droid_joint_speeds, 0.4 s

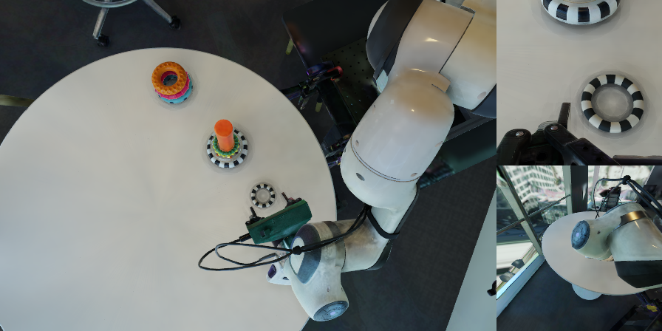R joints 24 34 11 -112 -45 108 -25, 475 152 34, 0 -73 -68, -100 0 0, 81. Camera 568 238 1066, -8 -18 -98, -91 41 0

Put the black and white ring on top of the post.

[-0.01, 0.01, -0.01, -0.02, -0.02, 0.03, 0.01, 0.08]
